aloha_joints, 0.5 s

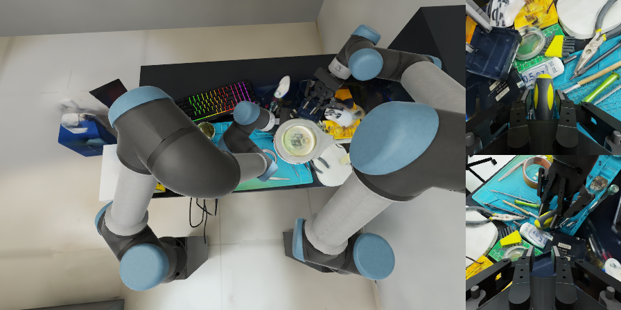R joints -196 -68 98 -94 -74 210, 524 -253 116, -32 38 -87, 76 64 0, 26. L joints -231 -52 114 -187 -108 50, 470 -168 38, 12 -63 -77, -94 17 -29, 36. Camera 75 56 898, 32 0 -95, -5 -100 -2
[-4.027, -0.914, 1.983, -3.268, -1.881, 0.866, 0.43, -3.426, -1.187, 1.707, -1.642, -1.293, 3.664, 0.30]

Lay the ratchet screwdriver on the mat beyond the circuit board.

[-4.023, -0.959, 1.992, -3.231, -1.883, 0.870, 0.00, -3.426, -1.187, 1.707, -1.642, -1.293, 3.664, 0.31]
